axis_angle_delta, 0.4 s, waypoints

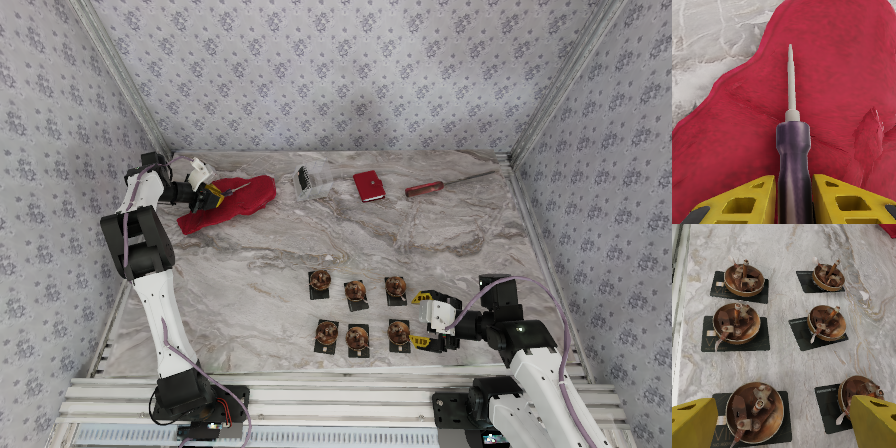R 162 -159 119, 24 80 -55, 96 -13 24, 66. L 544 370 41, 40 -67 -63, -82 -57 8, 17. Camera -82 12 868, 54 1 -84, 3 -100 1

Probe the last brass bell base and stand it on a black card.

right position: -2.2 -0.7 0.9; rotation: -0.05 0.99 0.12 11.0; gripper: 6.8
left gripper: 0.0
